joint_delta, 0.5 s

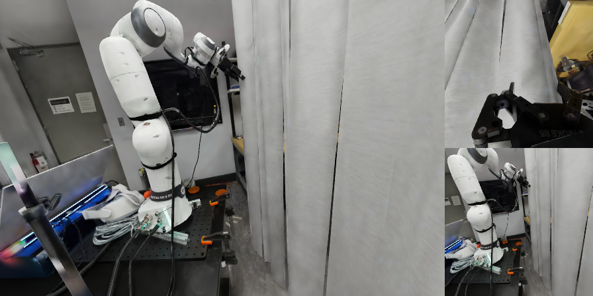R joints 22 -7 42 -104 -35 126 65, 351 550 570, 68 21 -71, -27 96 3, 88. Camera 295 -533 468, -11 95 -28, 99 7 -13

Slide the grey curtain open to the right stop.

R523337357334628579346500
